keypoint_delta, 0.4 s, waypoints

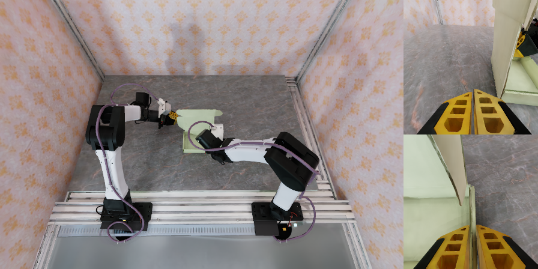R 62 816 416, 0 77 64, 100 1 0, 6. L -117 781 529, 95 29 8, 9 -3 -100, 0. Camera 851, 0 87 49, 100 0 0

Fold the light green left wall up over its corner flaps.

R500499500505500499494500499 L503487474500499503500498503
